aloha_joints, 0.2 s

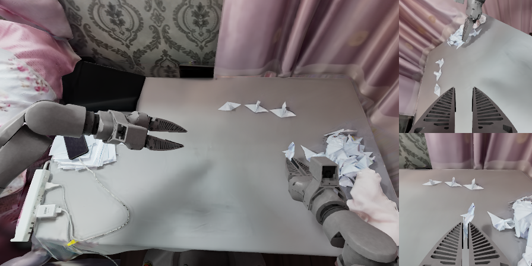R joints -71 -5 10 -147 2 -79 10, 482 -282 74, 74 1 -67, 2 -100 0, 10. L joints 21 56 35 -96 -9 -11 -62, 528 68 146, 18 -76 -62, -84 21 -50, 38. Camera 236 -21 716, 48 5 -88, 3 -100 -4
[0.365, 0.979, 0.612, -1.684, -0.160, -0.192, -1.089, 0.31, -1.231, -0.096, 0.168, -2.574, 0.036, -1.384, 0.172, 0.09]

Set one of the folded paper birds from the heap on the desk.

[0.365, 0.979, 0.612, -1.684, -0.160, -0.192, -1.088, 0.31, -1.186, -0.047, 0.078, -2.542, 0.022, -1.386, 0.084, 0.08]
